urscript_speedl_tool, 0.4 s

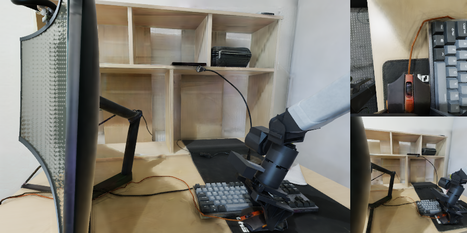R 238 329 397, -39 92 -1, -6 -2 100, 61. Camera 369, 0 16 99, 100 -1 0

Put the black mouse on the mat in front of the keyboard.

speedl(in_tool([0.001, 0.000, -0.001, -0.01, 0.00, -0.01]), a=5)
rq_move(80)
